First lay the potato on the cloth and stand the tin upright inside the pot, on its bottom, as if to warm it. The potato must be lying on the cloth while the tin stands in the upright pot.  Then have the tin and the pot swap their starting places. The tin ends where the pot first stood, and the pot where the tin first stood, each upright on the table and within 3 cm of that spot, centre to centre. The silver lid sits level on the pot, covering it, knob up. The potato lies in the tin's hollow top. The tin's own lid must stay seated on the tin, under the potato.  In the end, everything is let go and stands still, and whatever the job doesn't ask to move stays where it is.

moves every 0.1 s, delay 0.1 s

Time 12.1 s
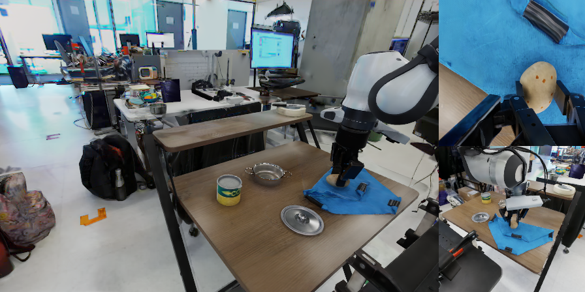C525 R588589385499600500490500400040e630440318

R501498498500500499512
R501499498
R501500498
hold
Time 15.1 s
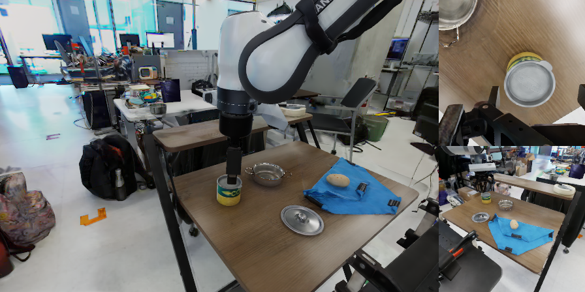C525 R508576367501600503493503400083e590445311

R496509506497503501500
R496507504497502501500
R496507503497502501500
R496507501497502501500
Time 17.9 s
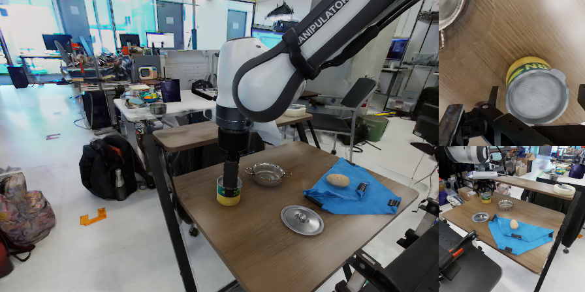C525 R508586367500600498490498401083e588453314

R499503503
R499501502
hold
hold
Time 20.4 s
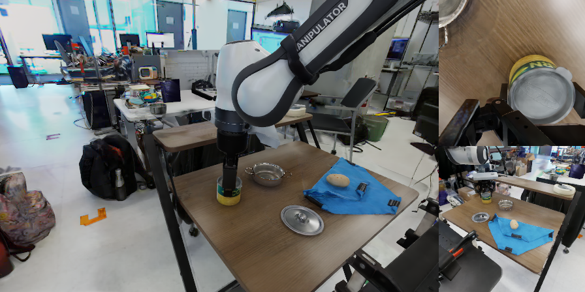C525 R507587369500600500490500400065e588454313

R522458508
R533459522
R542464531
R553471539497497500490
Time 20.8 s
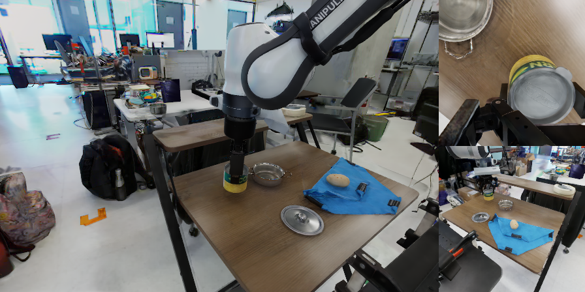C525 R513578374500600503488503401065e592448313

R558476543496497500490
R557485541495496501490
R552492537495496501490
R533503524496496502490
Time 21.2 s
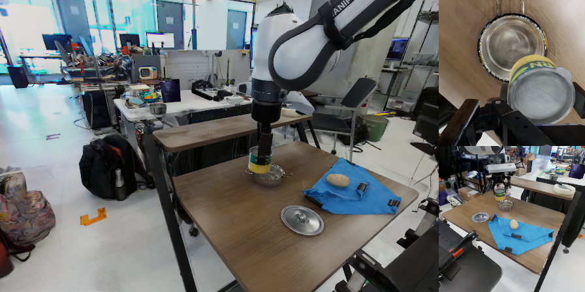C525 R532573389502600503489504401065e601445316

R515511513496497502490
R499510504496497502490
R491508501496497502490
R490503502497497503490
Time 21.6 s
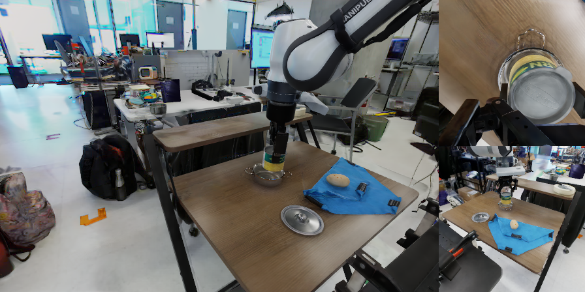C525 R541576393502600502490502401065e606446318

R490500503498497503490
R491498504498498503490
R491498504498498503490
R492498503498498502490
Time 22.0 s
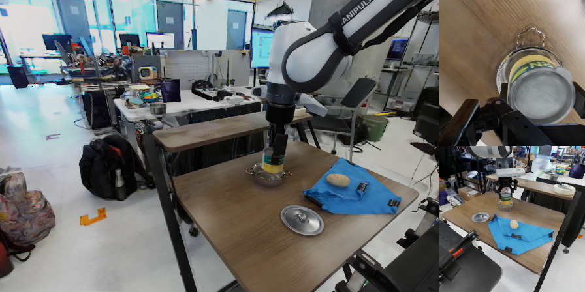C525 R540576393501600501490502400065e605447318

R494500501
R496501499
R498501498
hold
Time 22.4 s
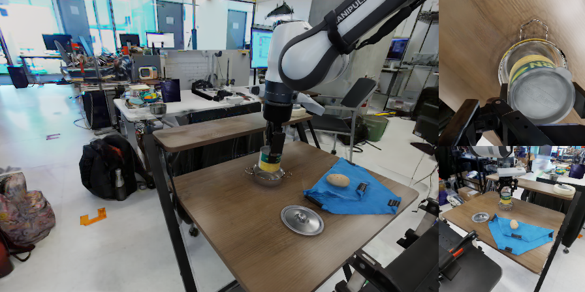C525 R538576394500600500492500400065e605448318

hold
R502499500
R502499500
hold
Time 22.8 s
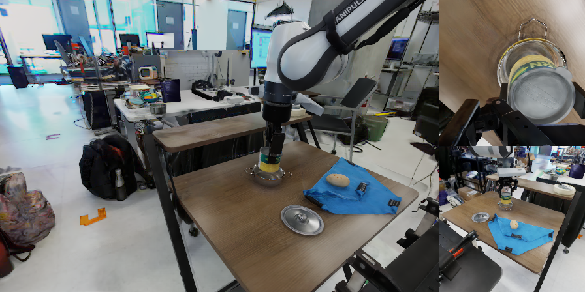C525 R538576394500600500492500400065e605448318

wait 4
R500505502
R499511505
R498520505
R498528506
R499530503
R500528502
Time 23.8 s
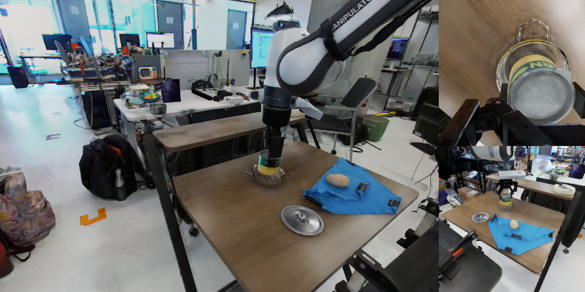C525 R538580394500600498491498400065e604451319

R499519504
R498511506503499500490
R498505508504499500490
R498503508504499500490
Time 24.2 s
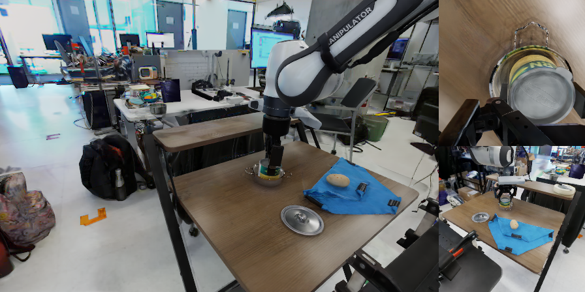C525 R539586392500600496491496400065e604455320

R499503508504499500490
R499503507504499499490
R499503505503499499519
R500502504502499499519
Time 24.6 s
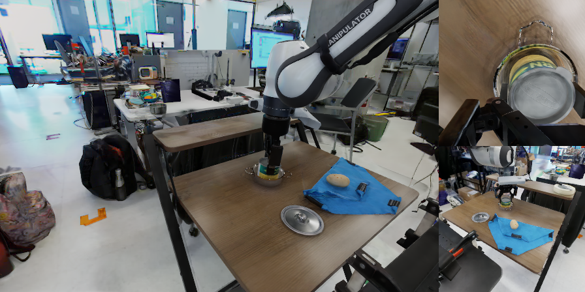C525 R538586394499600498491498400065e604455320

R500502503501500500519
R501501502501500500512
hold
hold
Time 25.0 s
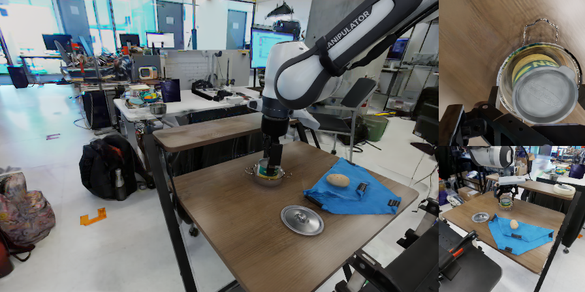C525 R538586394500600500493500400084e603455320

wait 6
R511498496
R522497493
R538498492
R551497490
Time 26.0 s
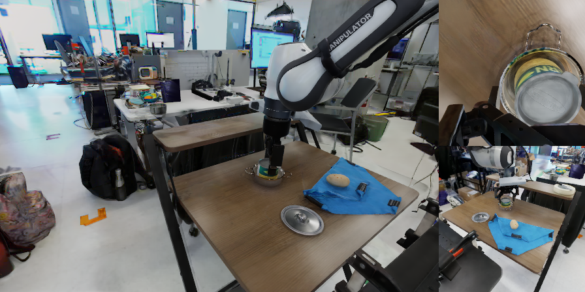C525 R540587395499600500492500400083e604455320

R545502490
R535507490
R520504489
R509501489499497499500
